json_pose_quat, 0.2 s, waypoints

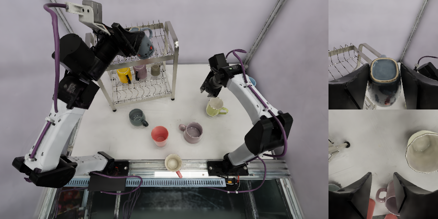R 353 -204 191, 47 0 -88, -46 -86 -24, 37. L 321 104 557, 82 -51 25, -56 -80 20, 51. Camera -125 2 848, 50 2 -87, 0 -100 -2
{"right": {"position": [0.353, -0.204, 0.191], "rotation": [0.063, -0.935, 0.260, -0.234], "gripper": 0.037}, "left": {"position": [0.321, 0.104, 0.557], "rotation": [0.296, 0.605, -0.105, 0.732], "gripper": 0.051}}

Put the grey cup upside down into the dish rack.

{"right": {"position": [0.339, -0.235, 0.167], "rotation": [-0.037, -0.962, 0.207, -0.175], "gripper": 0.038}, "left": {"position": [0.321, 0.111, 0.551], "rotation": [0.222, 0.617, -0.189, 0.731], "gripper": 0.011}}
